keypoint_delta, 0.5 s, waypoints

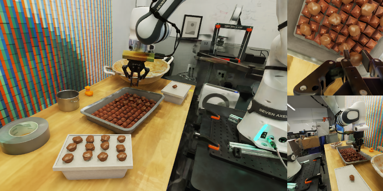R -18 309 777, -2 100 1, -100 -2 1, 23. Camera 414, 4 43 90, 100 -9 0

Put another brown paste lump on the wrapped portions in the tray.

R443526484500499503509501496
